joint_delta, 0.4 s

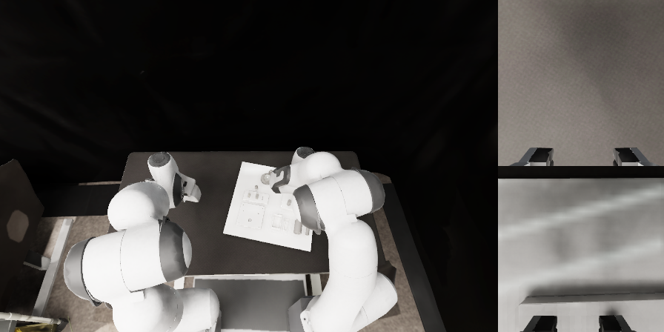R joints 24 29 -16 -130 18 157 54, 524 -197 54, 0 -1 -100, -26 -97 1, 27. L joints 4 -4 4 -151 0 147 67, 423 311 181, 0 0 -100, -24 -97 0, 39. Camera -81 49 1200, 54 -2 -84, -3 -100 1

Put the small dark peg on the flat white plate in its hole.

R480474506460503513463501 L500500500500500500500501
